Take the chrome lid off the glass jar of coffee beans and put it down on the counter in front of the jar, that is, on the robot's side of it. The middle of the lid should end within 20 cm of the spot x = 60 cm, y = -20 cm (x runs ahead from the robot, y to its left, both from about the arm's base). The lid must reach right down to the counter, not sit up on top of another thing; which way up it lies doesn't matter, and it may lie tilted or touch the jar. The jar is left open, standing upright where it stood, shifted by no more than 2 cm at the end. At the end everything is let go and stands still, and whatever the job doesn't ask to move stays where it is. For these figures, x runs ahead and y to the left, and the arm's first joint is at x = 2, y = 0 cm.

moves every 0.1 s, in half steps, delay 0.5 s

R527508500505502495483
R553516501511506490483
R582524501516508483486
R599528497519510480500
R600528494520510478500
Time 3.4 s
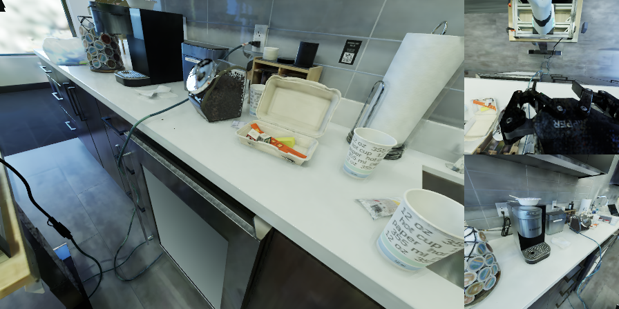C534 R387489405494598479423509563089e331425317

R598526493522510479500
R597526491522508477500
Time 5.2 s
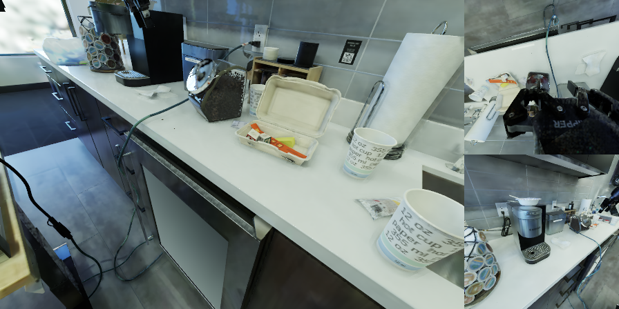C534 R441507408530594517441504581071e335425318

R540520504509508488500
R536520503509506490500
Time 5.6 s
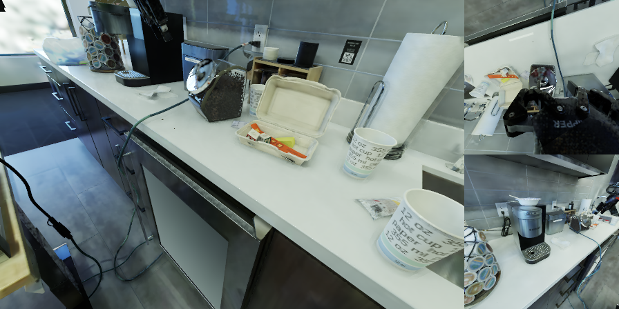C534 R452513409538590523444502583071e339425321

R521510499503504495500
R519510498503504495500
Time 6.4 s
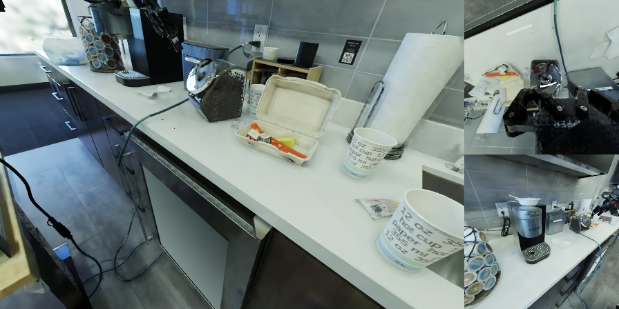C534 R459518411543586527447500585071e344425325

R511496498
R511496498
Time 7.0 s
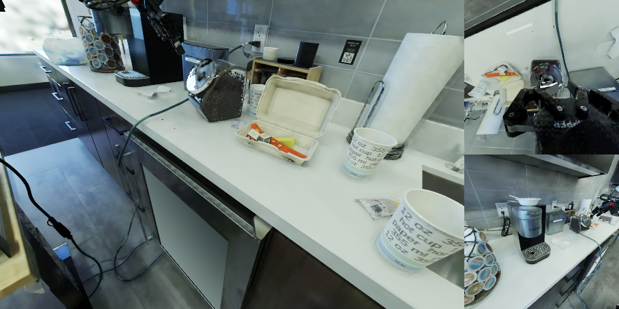C534 R460520411544586527448500585071e346425326

hold
hold
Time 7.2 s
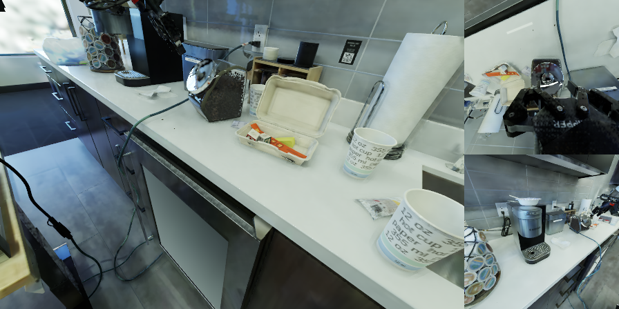C534 R461520411545585527448500586071e346425326

hold
hold
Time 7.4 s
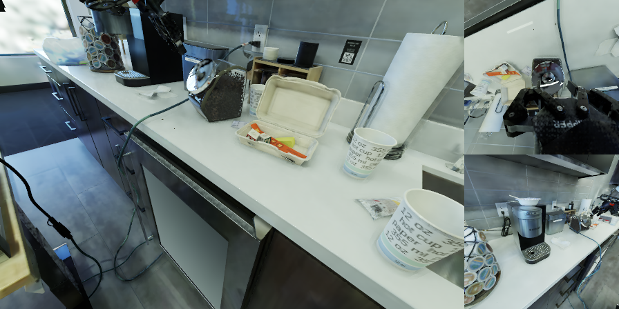C534 R462520410546585527449501586071e346425326

R519522505502498499500
R538544511503496497500
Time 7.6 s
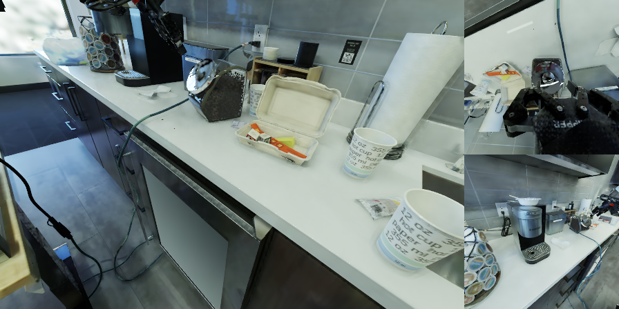C534 R461520411546585527449501586071e346425327

R539546509
R544560513
R550560516501494496500
R549550520501494496500
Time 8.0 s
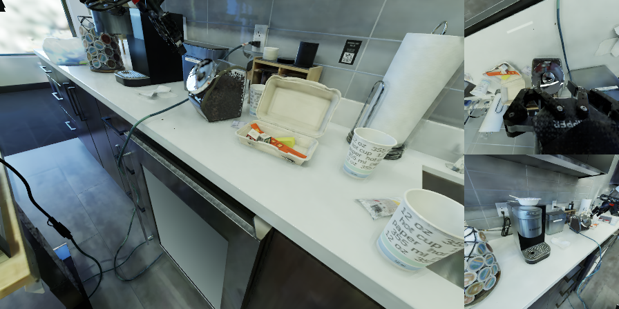C534 R462520411546585527449501586071e347425327

R545544519
R535528515
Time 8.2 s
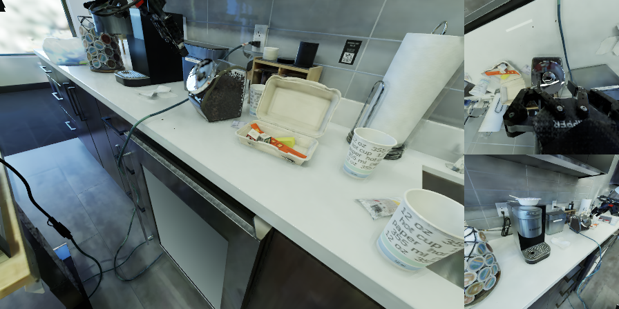C534 R464523412547584528449500586071e349426329

R526516511
R521504507
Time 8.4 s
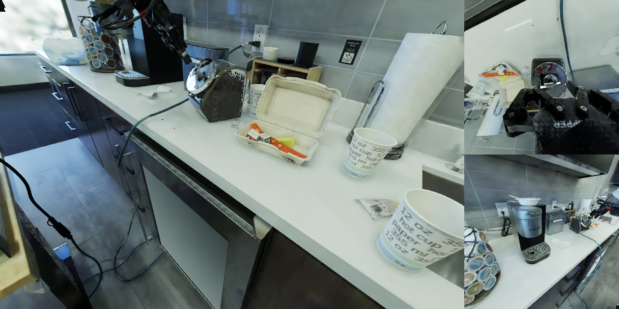C534 R465527412547584528449500586071e352427331

R516498504
R514496501
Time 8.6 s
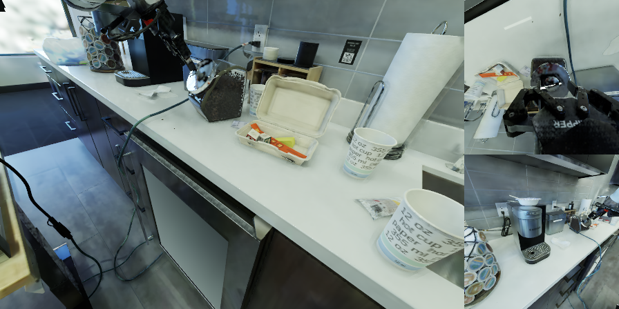C534 R468531413548583529448500585071e356428333

R512496501
R511498498
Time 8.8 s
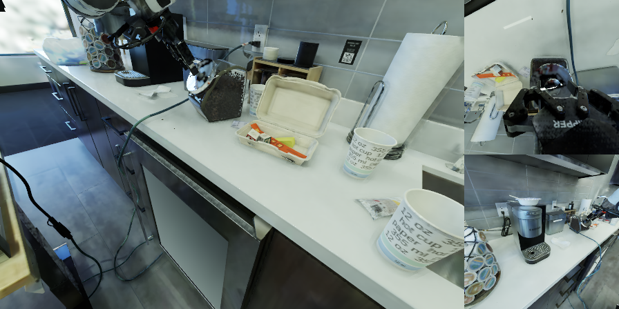C534 R470534414548583529448500585071e358429335

R508498500
R504500501500498500460
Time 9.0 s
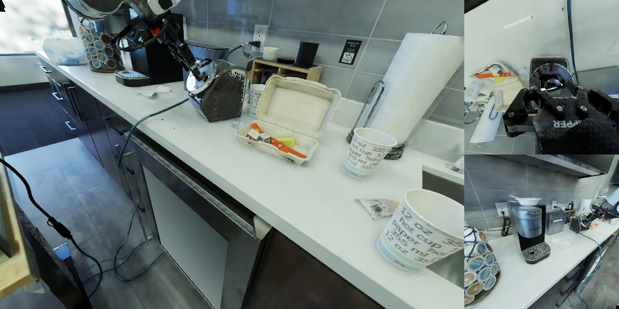C534 R470535415548583530448500585071e359429336

R501500504500500502460
R497502505500500502460
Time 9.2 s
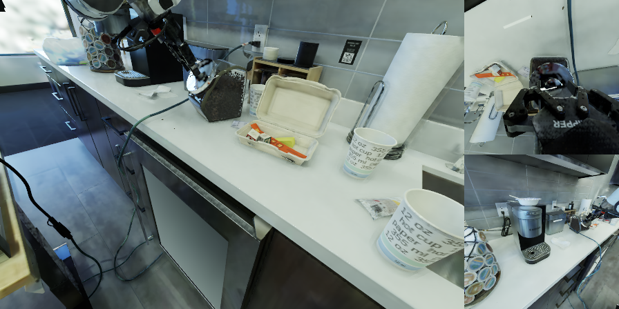C534 R471534415548583530448500585071e360429336

R497500503500500502460
R496502501500500502460
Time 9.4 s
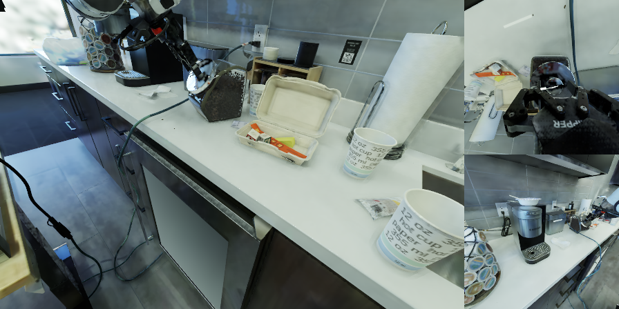C534 R472534414548583530447500585071e360429336

R499502498500500502460
R499502498500500502460
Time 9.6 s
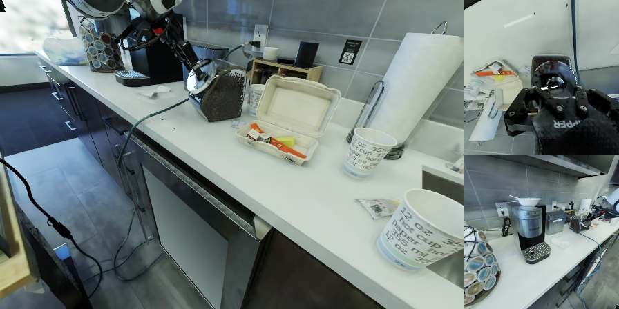C534 R472534414548583530447500585063e360429336

R499502498498500501460
hold
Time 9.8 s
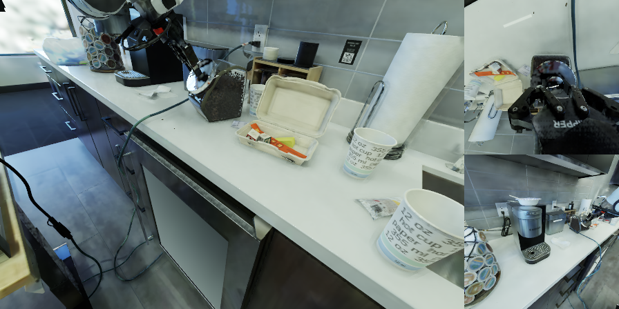C534 R472534415548583530447500585045e360429337

hold
hold
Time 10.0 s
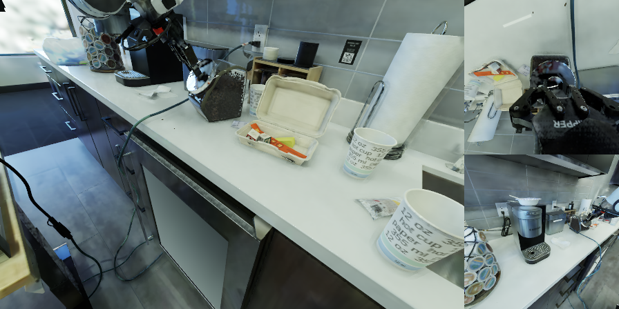C534 R472534415548583530447500584042e360429337

hold
R493496494
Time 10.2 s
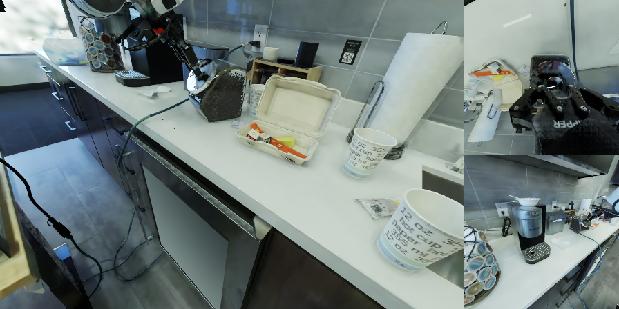C534 R472534415547583530446500584042e360429337

R488492491
R477482484
R466470477
R450456467
R436442458
R438444458
R445452462
R458472469
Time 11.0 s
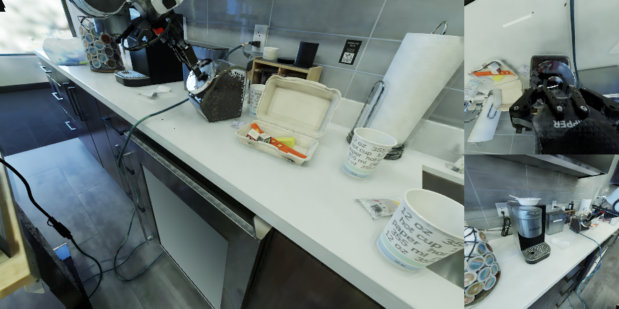C534 R472534415547583530446500584042e360429337

R469490476
R476498482
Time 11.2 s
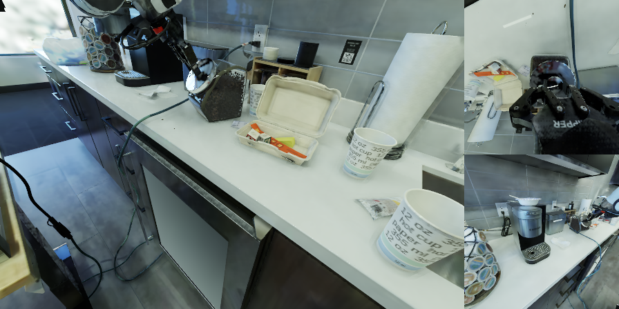C534 R471533415547583530446500584042e359429336

R480498483
R483494486
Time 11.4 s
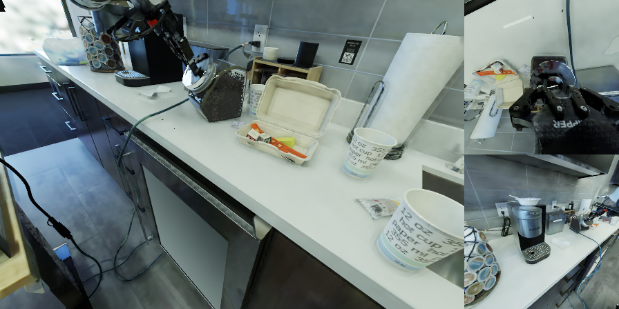C534 R468528413547583530446500584042e355427333

R488492489
R494492492
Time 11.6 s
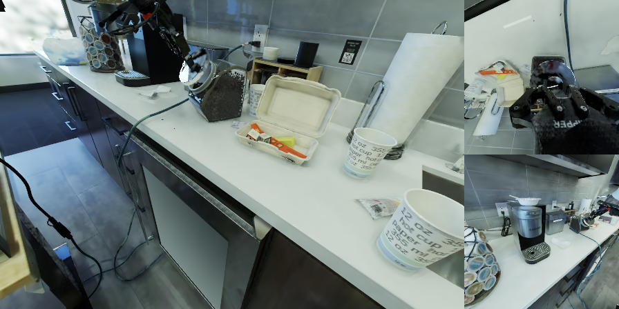C534 R467527412547583530446499584042e353427331

R499496496
hold
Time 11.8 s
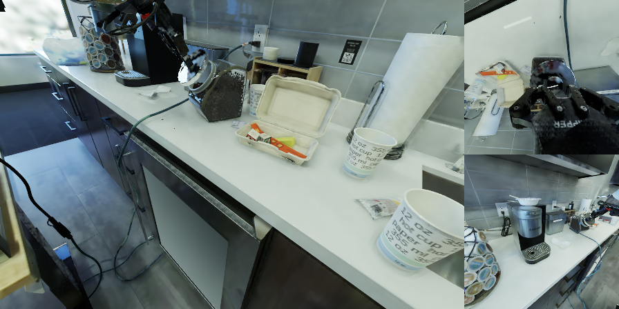C534 R466527411547583530446500584042e352427331

R504502501
R503502503
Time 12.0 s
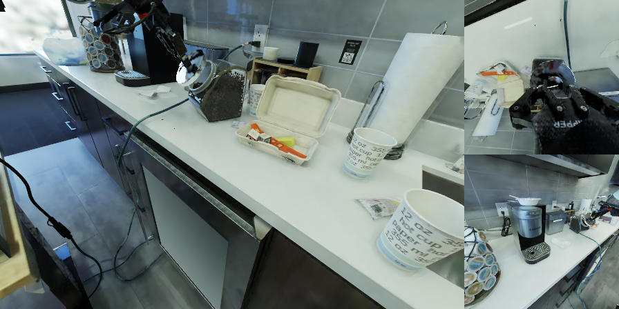C534 R465527410547583530446501584042e351426330

R503502503
R503502503
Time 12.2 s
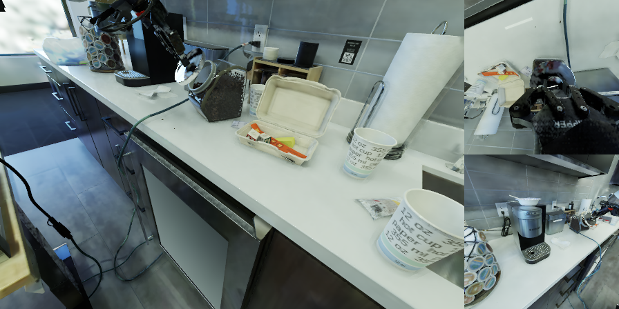C534 R464526410547583530446501584042e350426329

R503502503
R503502503
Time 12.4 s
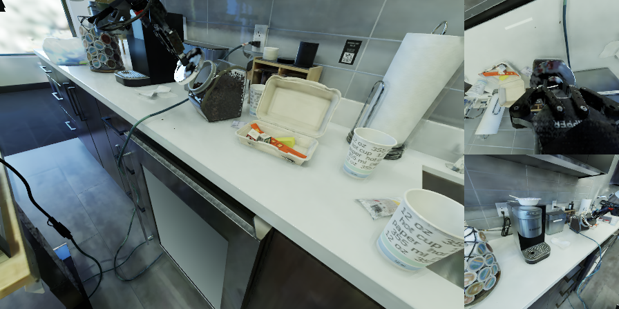C534 R464526409547583530446500584042e350426329

R503502503
R503502503
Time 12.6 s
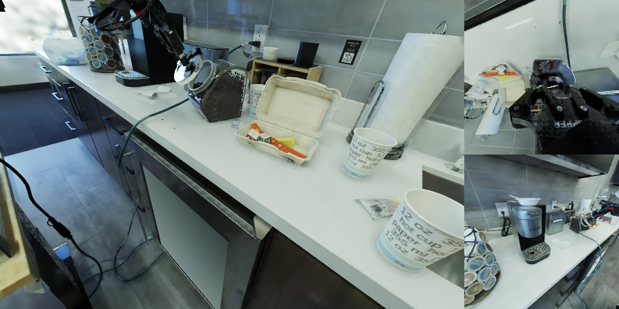C534 R464526409547583529446500584042e350426329

R503502503
R503502503
R503502503
R503500503
R503498503
R503498503
R503498503
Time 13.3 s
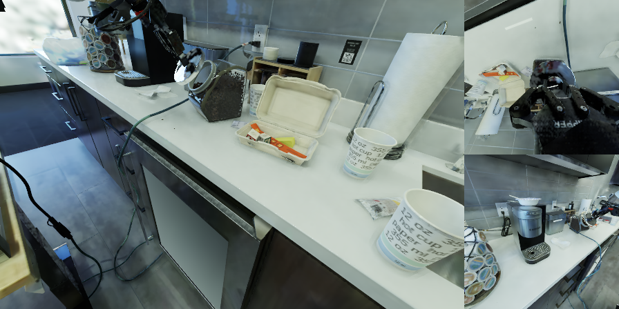C534 R464526409547583529447500585042e350426329

R503498503
R503498503
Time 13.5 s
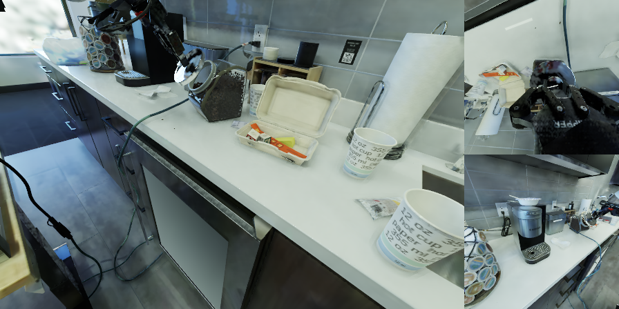C534 R464527409547583529447500585042e350426329

hold
hold
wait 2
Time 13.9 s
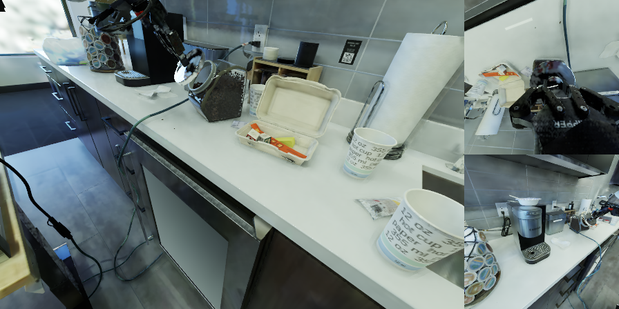C534 R464526410547583529447500585041e350426329

hold
R503502470494496509490
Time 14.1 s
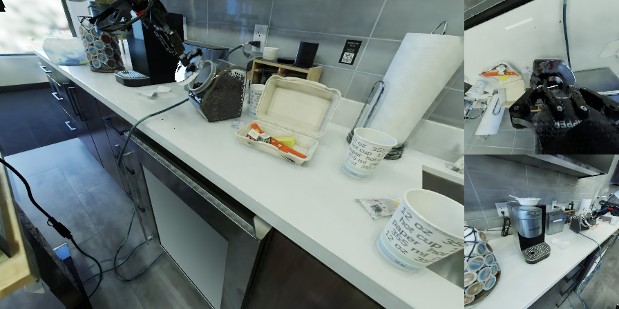C534 R464526410547583529447500585041e350426329

R506504440486492517490
R511510414477486525490
